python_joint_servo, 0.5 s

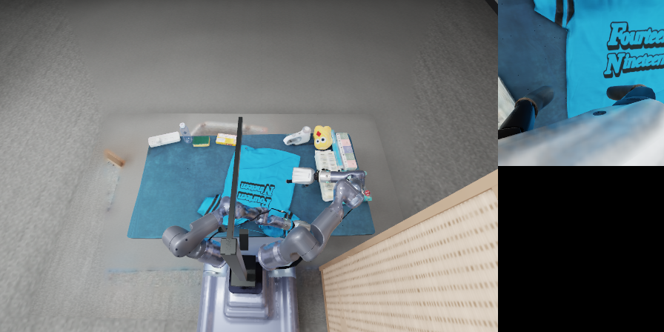R joints 51 -64 -10 -41 -133 95 25, 373 -256 210, 4 17 -99, 22 96 17, 63, tips 13 79 139, 5 134 153, -5 80 82, -21 78 76, -36 78 70. L joints -126 -129 -1 -42 79 22 15, 176 -280 7, 16 7 -98, -22 -97 -10, 4, tips -12 99 114, 6 106 145, 12 75 84, 26 81 77, 40 82 66. Camera -178 -50 1375, 49 3 -87, 3 -100 -2
right.servo_j([0.886, -1.120, -0.182, -0.718, -2.317, 1.656, 0.439])
right.gripper.move(0.063)
right.move_thumb(0.013, 0.079, 0.139)
right.move_index(0.005, 0.134, 0.153)
right.move_middle(-0.005, 0.080, 0.082)
right.move_ring(-0.021, 0.078, 0.076)
right.move_little(-0.036, 0.078, 0.070)
left.servo_j([-2.207, -2.259, -0.025, -0.730, 1.374, 0.379, 0.258])
left.gripper.move(0.004)
left.move_thumb(-0.012, 0.099, 0.114)
left.move_index(0.006, 0.106, 0.145)
left.move_middle(0.012, 0.075, 0.084)
left.move_ring(0.026, 0.081, 0.077)
left.move_little(0.040, 0.082, 0.066)

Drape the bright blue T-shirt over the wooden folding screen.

right.gripper.move(0.061)
right.move_index(0.005, 0.135, 0.153)
left.servo_j([-2.185, -2.159, -0.062, -0.893, 1.240, 0.380, 0.449])
left.gripper.move(0.000)
